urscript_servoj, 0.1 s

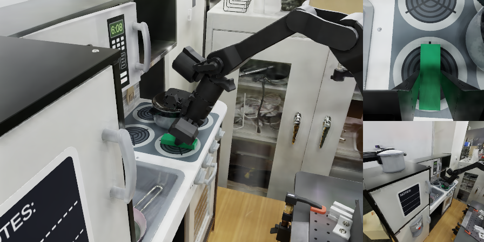R joints -18 125 89 -29 -11 -18, 485 -126 18, 44 6 -90, 5 -100 -4, 24. Camera 237 537 477, 30 -81 -50, -94 -35 0
servoj([-0.3201, 2.1887, 1.5459, -0.5118, -0.1942, -0.3184])
rq_move(184)

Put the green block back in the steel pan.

servoj([-0.3216, 2.1823, 1.5488, -0.5190, -0.2002, -0.3177])
rq_move(255)
